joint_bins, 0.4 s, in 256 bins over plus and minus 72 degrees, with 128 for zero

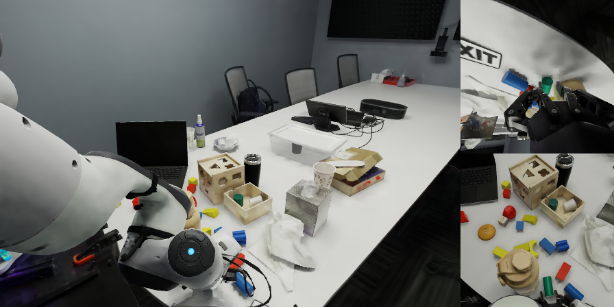R joints -94 63 35 -128 -21 169 -100, 377 -263 31, 34 40 -85, -74 67 1, 42. Camera 124 -655 630, 57 69 -44, 76 -64 -1

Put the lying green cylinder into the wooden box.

128 128 128 128 128 128 128 123
